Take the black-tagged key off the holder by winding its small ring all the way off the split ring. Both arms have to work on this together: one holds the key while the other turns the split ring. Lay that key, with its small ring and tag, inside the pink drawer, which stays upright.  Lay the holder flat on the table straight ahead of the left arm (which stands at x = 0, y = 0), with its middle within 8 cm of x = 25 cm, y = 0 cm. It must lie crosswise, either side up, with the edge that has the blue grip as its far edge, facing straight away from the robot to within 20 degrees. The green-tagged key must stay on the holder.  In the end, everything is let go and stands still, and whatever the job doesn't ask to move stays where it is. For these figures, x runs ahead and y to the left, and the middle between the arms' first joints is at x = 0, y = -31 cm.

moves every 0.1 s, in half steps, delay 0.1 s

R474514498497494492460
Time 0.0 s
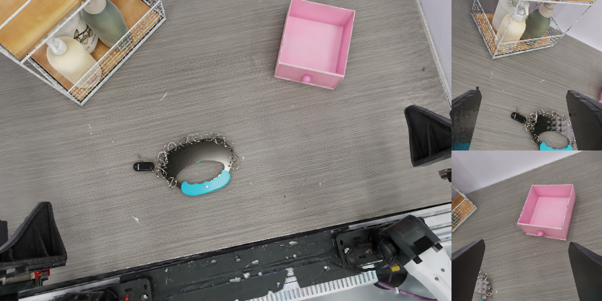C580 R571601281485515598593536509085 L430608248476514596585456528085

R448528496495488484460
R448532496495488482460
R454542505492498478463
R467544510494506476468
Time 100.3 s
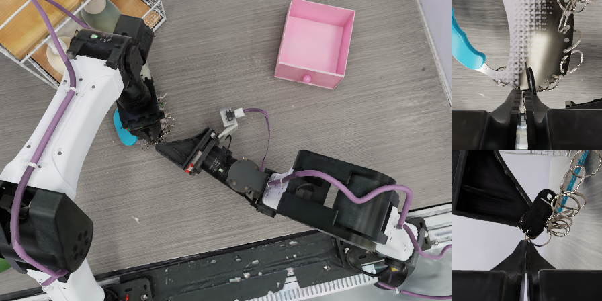C580 R466663281419499558504600507002 L463666287502599489597501526003

R502480502505502510499 L496496504
R502480502505502510499 L496496504
R502480502505502510499 L496496504
R502480502505502510499 L496496504
R502480502505502510499 L496496504
R502480502505502510499 L496496504
R502480502505502510499 L496496504
R502480502505502510499 L496496504
R502482502505502510499 L498496504
R502482502505502510499 L498496502
R502482502505500510499
R502482500505500510499
R502482500505500510499
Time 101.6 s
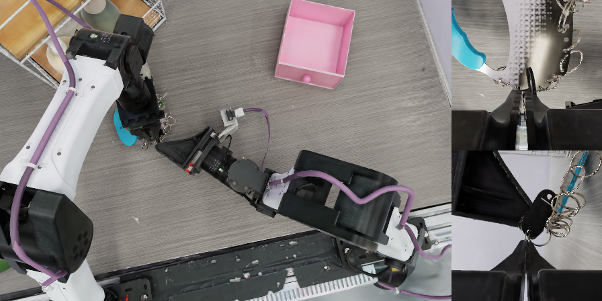C580 R466662281419499559504600507002 L463665287502599490597501526003

R502484500505500510499
R502484500503488508499 L500500502500506500499
R502484500503478508499 L502502502500512500499
R504484500503468508499 L502500502500516500499
R502486498503460508499 L502502500500522500499
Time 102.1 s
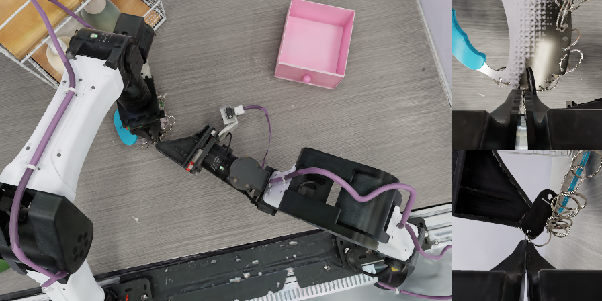C580 R466662282417499556503600507002 L463665288502600491597501525003

R499486492502456506499 L498504496498524500499
R497488490500454506499 L498506494494524500499
R495488488500452506499 L495506492494524502499
R493490488500450506499 L493508492492524503499
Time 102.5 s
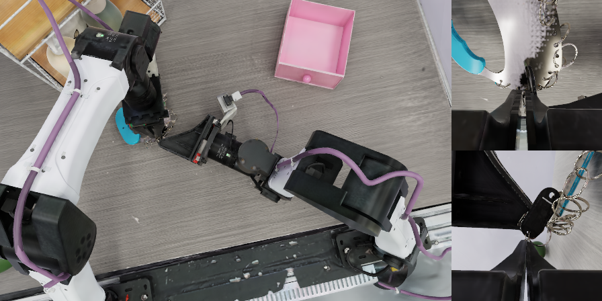C580 R467661283409498542501600508002 L465664289502600494599499516003

R493496484500460504499 L491514487490520503499
R493498480498470504499 L491516483488514505499
R493502480498478504499 L489520483488510505499
R493502482498484504499 L489520483488508505499
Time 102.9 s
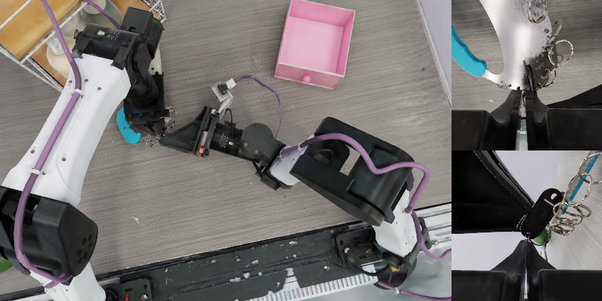C580 R468660283405497531499600508002 L465662289502600495600498509003

R493502486498486504499 L489522487490506505499
R493502488498486504499 L489522489490504503499
R495502490498488504499 L491522491490504503499
R497504492500492502499 L494522494492502503499
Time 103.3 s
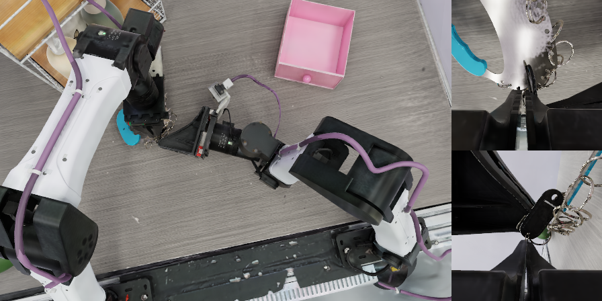C580 R467660282404496527498600507002 L465662288501600494600499506003

R500502494 L496520494492500503499
R500498496 L496514496
R500492498 L496510498
R500492500 L496508500
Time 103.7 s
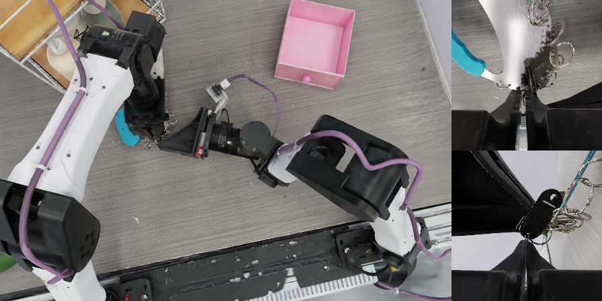C580 R467661281403497524499600506002 L464664287500600491600500505003

R500492500 L496508500
R500492500 L498508502
R500492500 L500506502
R500492500 L502506502
R502492500 L504506504
R502492502 L506504506
R500490502 L508504505
R500490502 L511502507
R500490502 L513500509
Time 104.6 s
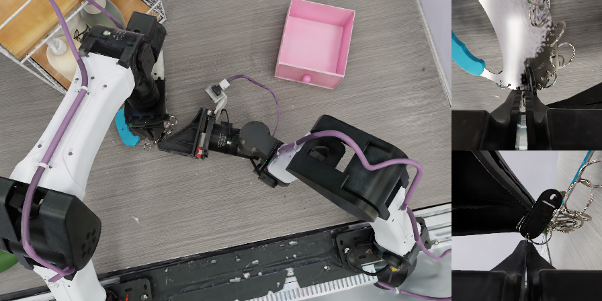C580 R467661281403498523499600506002 L464664287500599490600501505003

R500490502 L513500507
R500490502 L513500507
R502490502 L513500507
R500490502 L513500509
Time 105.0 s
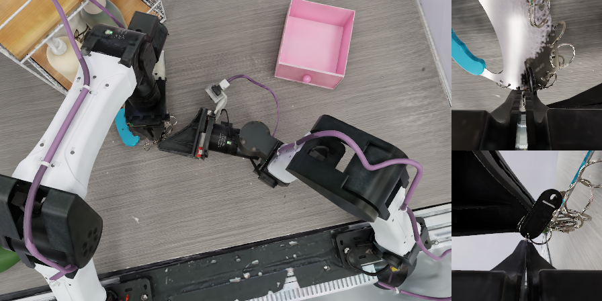C580 R467661281403498523499600506002 L464664287499599489600502505003

R502490502 L513500509
R502490502 L511500507
R500490502 L509500507504496498499
R500490500 L507500508504496496499
R500490500 L507500508504496496499
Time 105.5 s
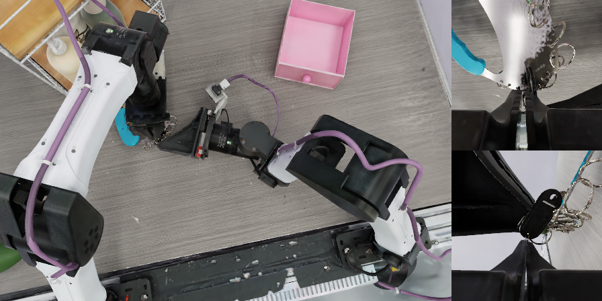C580 R467661281403498524499600506002 L464664287498599489600502505003

R502490500 L507500508504496496499
R502490500 L509500507504498496499
R502490500 L508500505
R502490500 L508500505
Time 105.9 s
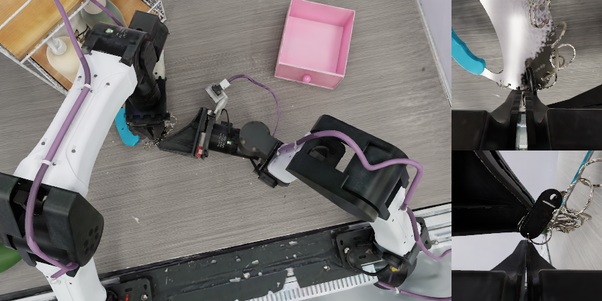C580 R467661281403498524499600506002 L464664287498599489600503506003

R500488500 L506500506
R500488498 L506500506
R500488496 L506500502
R500488496 L506498502
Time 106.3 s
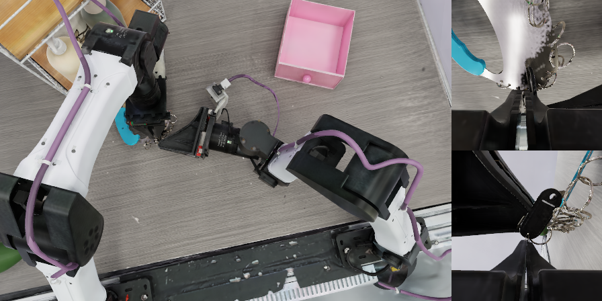C580 R467662282403498525499600505002 L465665288498599490600502506003

R500488494502498506499 L506498500
R500488494504498506499 L504498500
R500488494502498506499
R500486494504498506499
R500488494504498506499 L504498500
R500486494504498506499
R500486494504498506499
R500486494504498506499
R500488494504498506499 L504498502
R500486496504498506499 L506498502
R500486496504498506499 L508498503
R500486496504498506499 L508498505
R500486496504498506499 L510498505
R500486496504498506499 L511498507
R500486496504498506499 L513498509
R500486496504498506499 L515498509
R500488496502498504499 L515498509
R500490494 L513502509
